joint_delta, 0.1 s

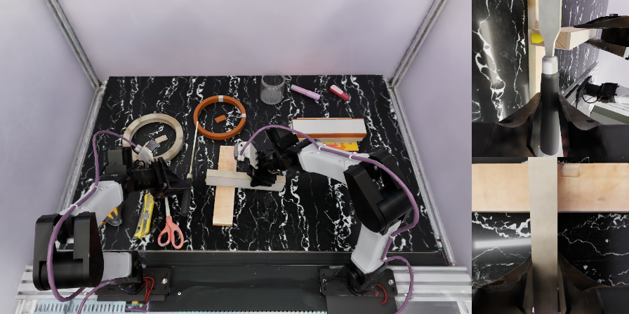R joints 32 104 62 -19 -36 -45, 292 -25 51, 2 71 -70, 100 -4 -1, 22. L joints 3 75 32 -12 52 -29, 247 175 100, 40 -77 -50, 3 -53 85, 19. Camera -174 7 949, 52 2 -85, 1 -100 -2

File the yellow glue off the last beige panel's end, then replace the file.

R500500500500500500478 L488510499535536494481
